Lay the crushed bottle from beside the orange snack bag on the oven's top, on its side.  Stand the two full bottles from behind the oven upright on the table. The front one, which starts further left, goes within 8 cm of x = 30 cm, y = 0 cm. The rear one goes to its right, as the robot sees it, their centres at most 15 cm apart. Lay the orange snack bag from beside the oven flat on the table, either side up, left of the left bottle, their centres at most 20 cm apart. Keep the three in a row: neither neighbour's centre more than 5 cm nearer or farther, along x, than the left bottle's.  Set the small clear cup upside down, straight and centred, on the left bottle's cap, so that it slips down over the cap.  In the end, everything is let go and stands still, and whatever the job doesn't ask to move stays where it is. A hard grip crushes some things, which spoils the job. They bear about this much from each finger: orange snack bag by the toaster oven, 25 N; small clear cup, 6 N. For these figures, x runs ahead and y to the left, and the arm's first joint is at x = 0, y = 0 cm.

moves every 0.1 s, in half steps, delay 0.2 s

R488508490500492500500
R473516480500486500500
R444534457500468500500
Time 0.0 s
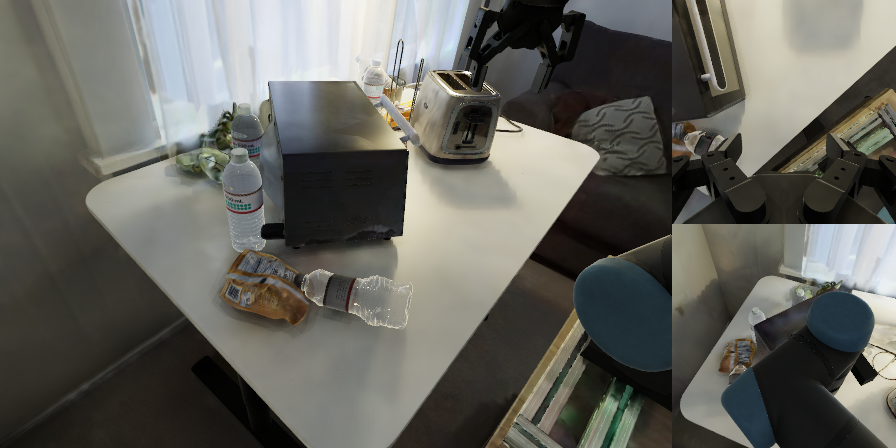C539 R562544386502600499600498506085

R417552437498454501500
R387572414498436501500
R364586397498422501500
R350596382498414501500
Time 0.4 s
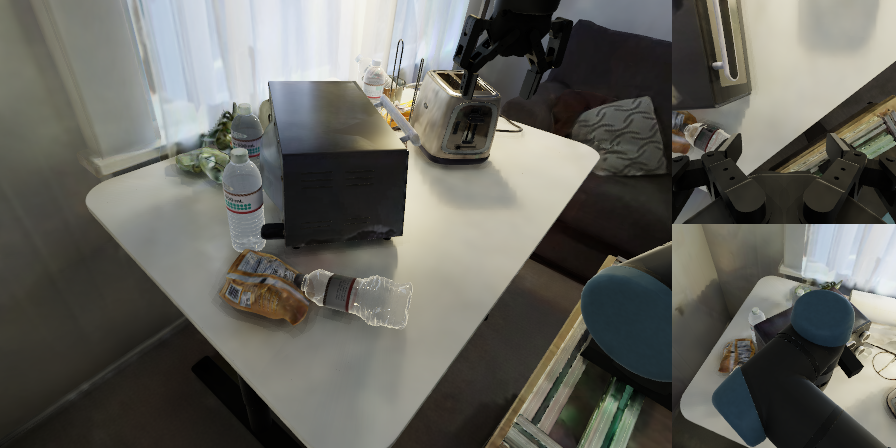C539 R556547382502600500599498516085

R341602375498408501500
R340606371498406501500
R342610371498406501500
R356608380498410501500
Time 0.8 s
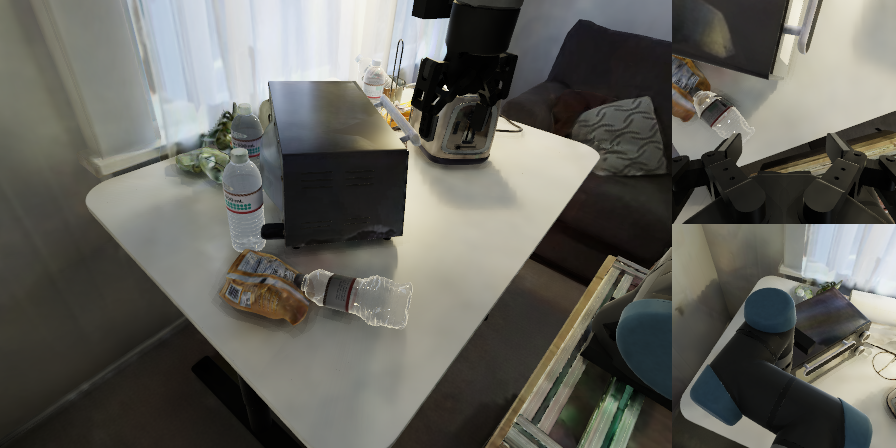C539 R539558370501600500587499549085

R368606391498416501500
R389608407498422501500
R406610419498426501500
R433602439500438500500
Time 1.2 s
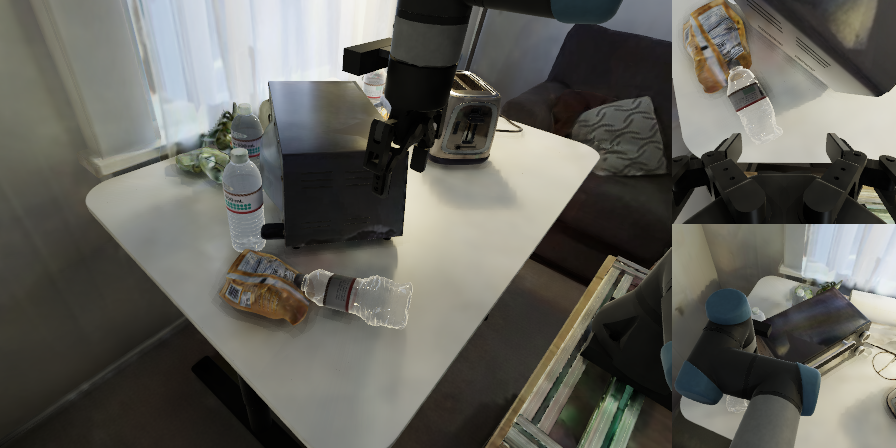C539 R521570356500600500563499577085

R454592455500446500500
R472578470500464500500
R484566480499476498500
R493552488499488498500
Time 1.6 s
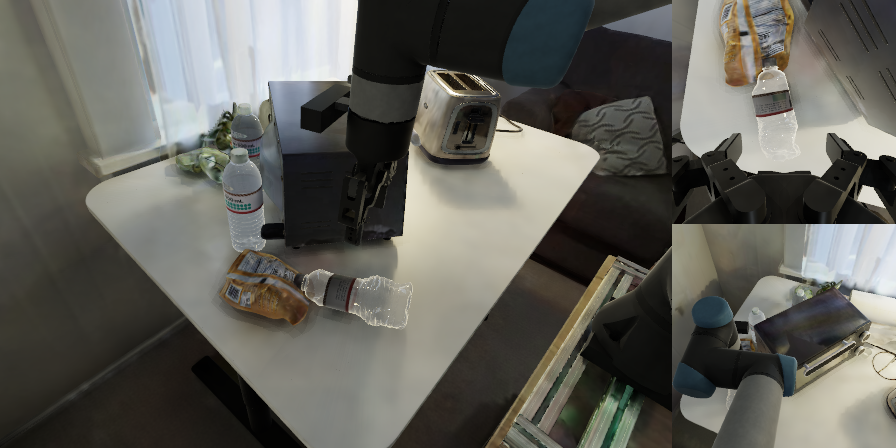C539 R511581348500600500540500592085

R499540492499494498500
R502528493
R502518495
R503512497
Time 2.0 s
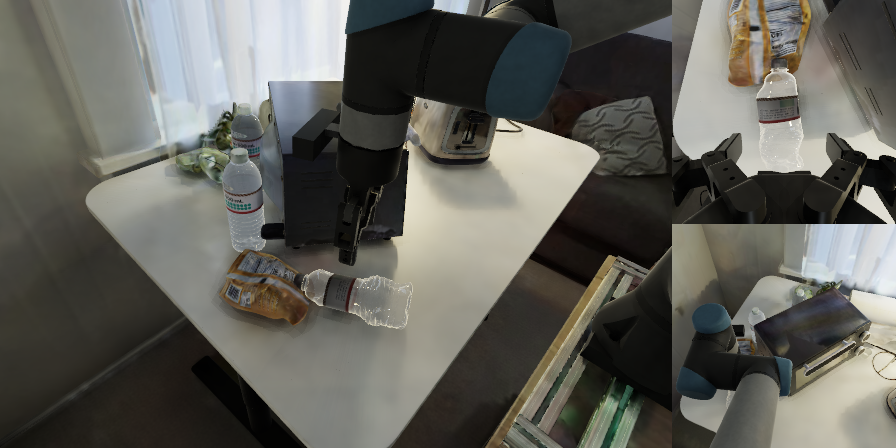C539 R509587347500600500534500594085

R503510497
R503508497
R503506497
R503504497
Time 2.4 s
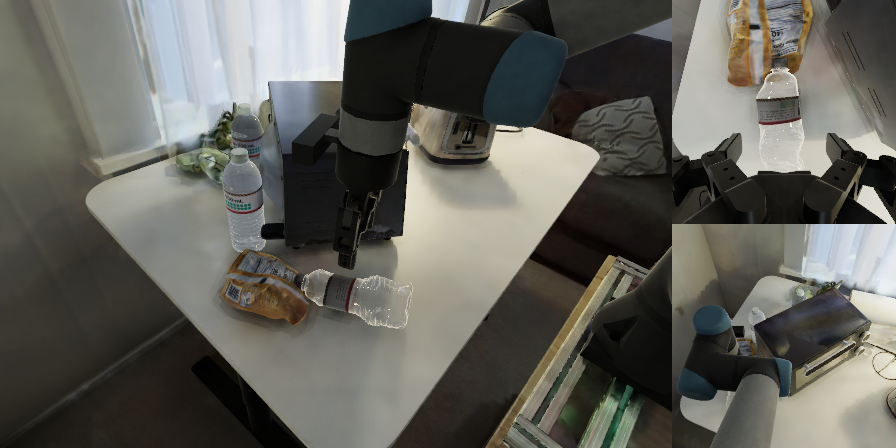C539 R509589347500600500533500594085

hold
hold
hold
hold
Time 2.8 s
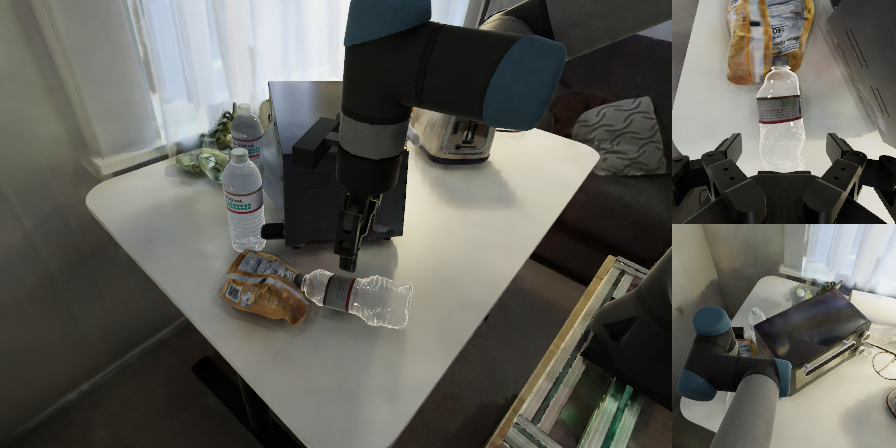C539 R510590346500600500533500594085

hold
R500518500
R501538497
R500576496
R502606493
R502620495
R500626496
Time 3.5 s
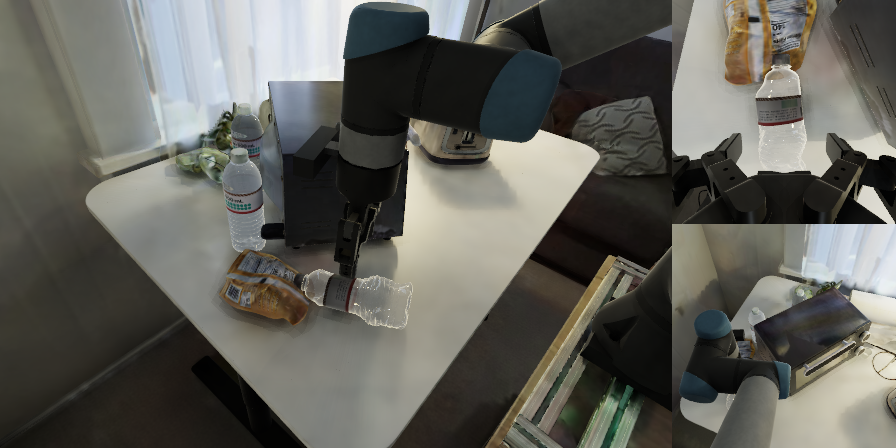C539 R510594346500600500533500594085

R501606497
R502588499
R502562499
R500544500
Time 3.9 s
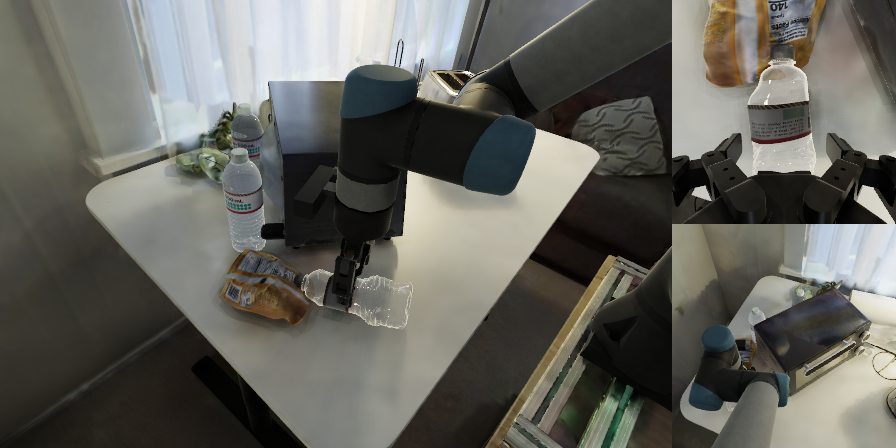C539 R510608345500600500533500594085

R500526500500498500460
R500514500500498500460
R500508500500498500460
hold
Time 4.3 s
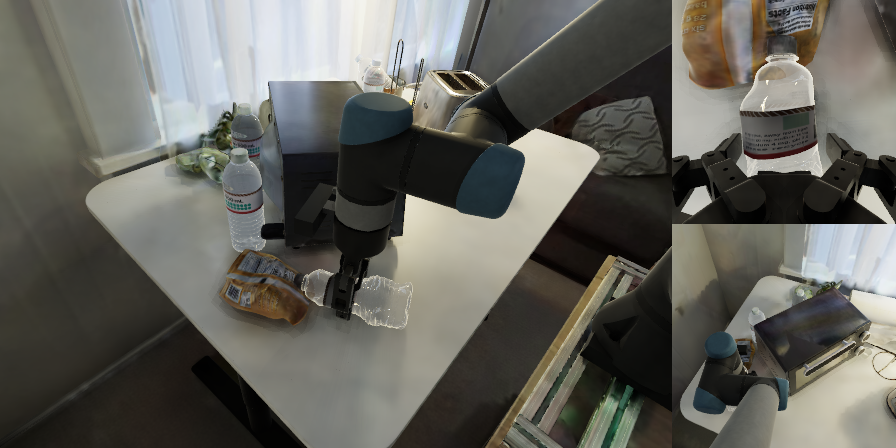C539 R510614345500600500533500594085

R500502500500500500460
R500502500500500500467
R500502500500500500468
R500502500500500500468
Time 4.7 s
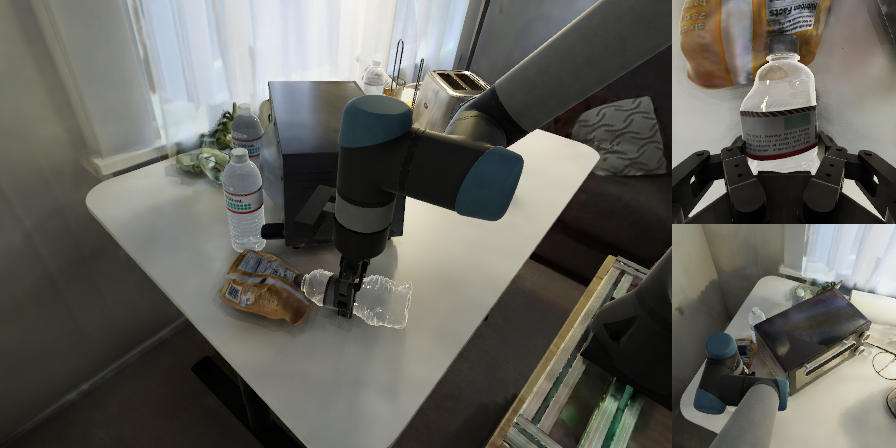C539 R510614345500600500532500595062

R500482496
R502462493
R504416492500502500490
R502374495500504500490
R500334511500506500490
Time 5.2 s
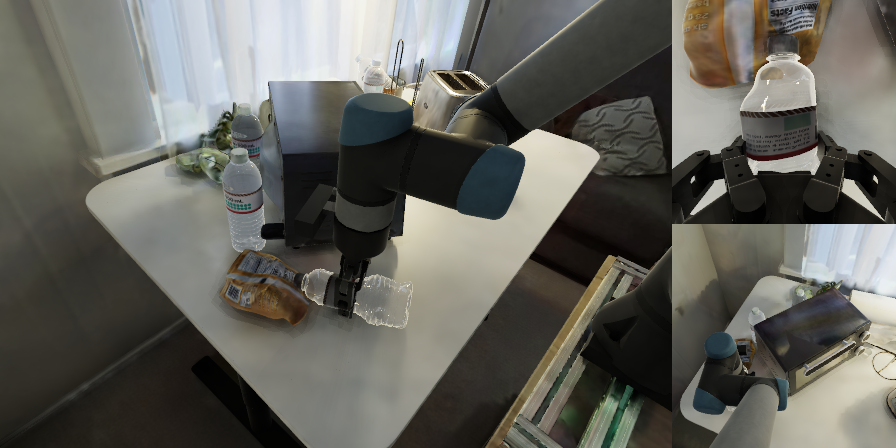C539 R510613345500600500532500595061

R497308527500508500490
R494294547501510502490
R492286565501510502490
R490294583501510502490
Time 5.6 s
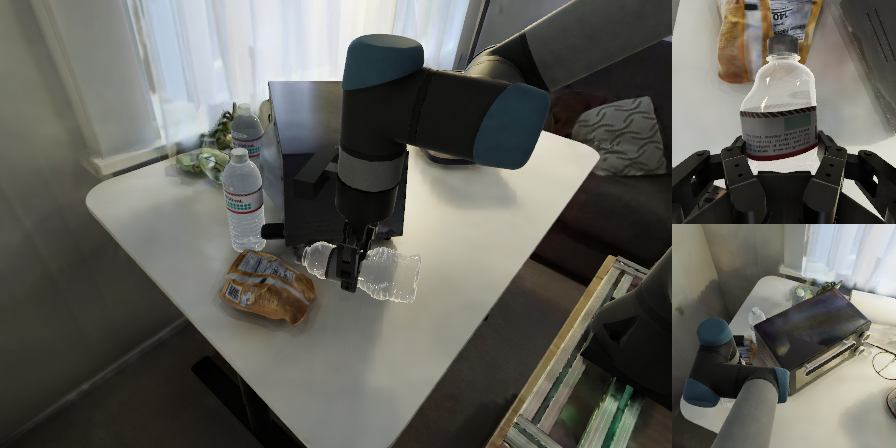C539 R510596345501600500534500594061

R486304597501510502490
R483328621500510500490
R478352644500512500490
R473382670500512500490
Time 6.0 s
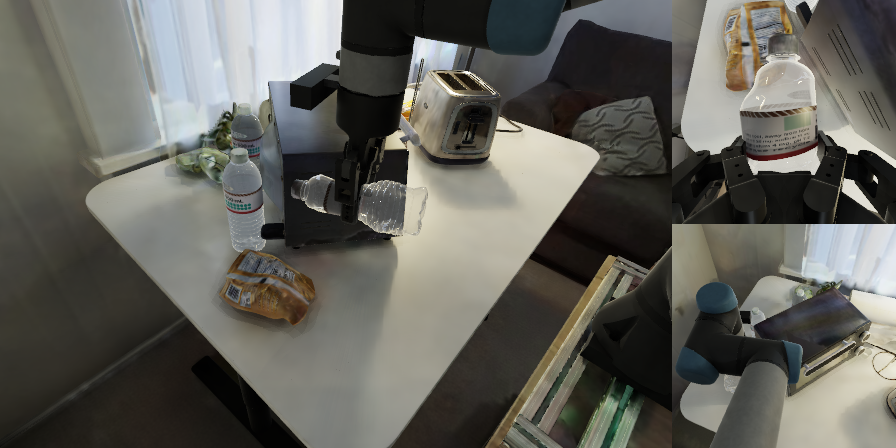C539 R508572354500600500537500593061

R470406690500512500490
R468434702500512500490
R467454706501510502490
R471480688501510502490
